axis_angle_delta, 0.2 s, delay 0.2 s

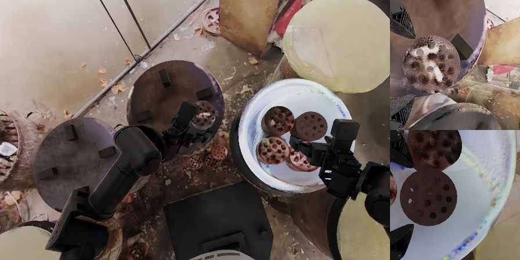R 302 -432 95, 51 -24 -82, -39 -92 3, 92. L 475 -80 55, 37 -43 -82, -75 -66 1, 92. Camera 275 -87 857, 21 4 -98, -28 -95 -10

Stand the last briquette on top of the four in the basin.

right position: 0.1 5.0 5.8; rotation: 0.25 -0.89 0.39 4.4; gripper: 9.2
left position: -1.8 7.3 5.3; rotation: -0.24 -0.35 0.90 8.9; gripper: 9.2
